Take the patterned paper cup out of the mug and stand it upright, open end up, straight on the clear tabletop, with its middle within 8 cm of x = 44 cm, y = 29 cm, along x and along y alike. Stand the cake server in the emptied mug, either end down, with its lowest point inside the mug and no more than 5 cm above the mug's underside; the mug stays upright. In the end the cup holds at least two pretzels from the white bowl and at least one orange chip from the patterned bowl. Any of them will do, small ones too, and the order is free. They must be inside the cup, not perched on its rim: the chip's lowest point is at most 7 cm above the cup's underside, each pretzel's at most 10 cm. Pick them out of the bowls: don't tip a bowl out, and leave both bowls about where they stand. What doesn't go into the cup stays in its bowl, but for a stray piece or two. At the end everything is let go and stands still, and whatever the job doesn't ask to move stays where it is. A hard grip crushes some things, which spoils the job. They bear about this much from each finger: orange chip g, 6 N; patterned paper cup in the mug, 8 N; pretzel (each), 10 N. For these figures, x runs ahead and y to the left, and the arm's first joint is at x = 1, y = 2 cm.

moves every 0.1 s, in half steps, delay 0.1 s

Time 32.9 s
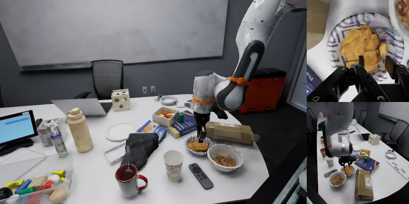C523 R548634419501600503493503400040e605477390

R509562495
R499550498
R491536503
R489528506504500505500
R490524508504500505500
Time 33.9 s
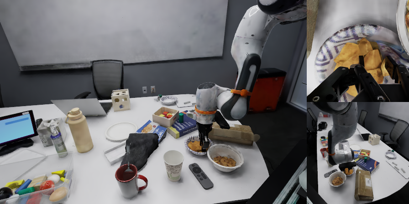C523 R550646418502600502495503400040e601485396

R492508503
R493504505
R493504505
R494504502
R496504501
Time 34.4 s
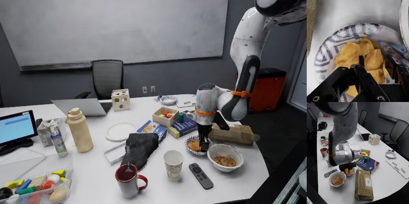C523 R549647419501600503494503400040e600486396

hold
hold
hold
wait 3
R499502498500500500491
R499502498500500500491
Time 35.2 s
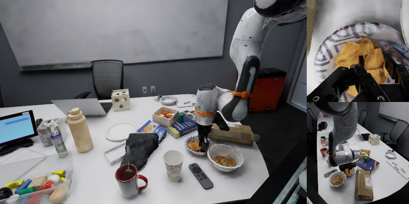C523 R549647419500600504494504400037e599486396

R501502497498500501493
R501502491
R501502491
R501502491
R501502491
R501502491
R501502491
R501502491
R507494491
R514486491
R518470492
R521456493
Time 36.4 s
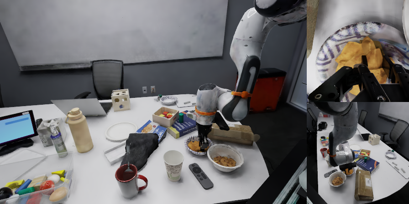C523 R549647418499600503494502400031e601485396

R521430499
R519406506
R522398514507500495500
R528404514507498491500
R533426510509498489500
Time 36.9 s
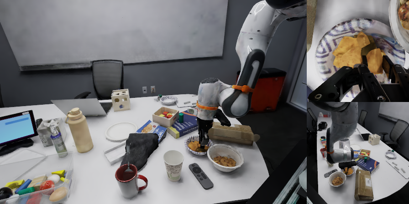C523 R548638418496600500493500400031e606481394

R530448507507498489500
R528464507507500491500
R526472508506500492500
R523474511506500492500
R522474514506500492500
